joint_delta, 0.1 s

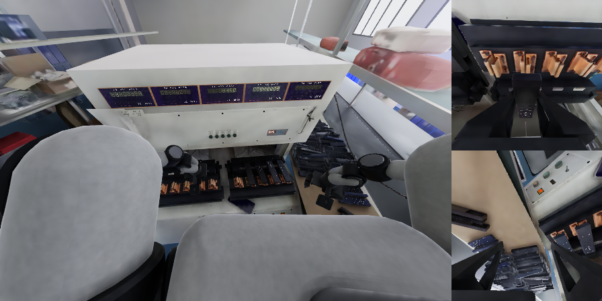R joints -35 93 -63 -120 -54 -20 -42, 338 -351 179, 11 -9 -99, 52 86 -2, 88. L joints -31 64 -55 -114 -74 -31 -52, 432 207 145, 25 5 -97, -10 99 2, 34. Torso joints 680. Base. Camera 65 60 715, 70 0 -72, 1 -100 0

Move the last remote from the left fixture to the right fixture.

R500500500500500500500502 L515420508492512518410489 B500500500
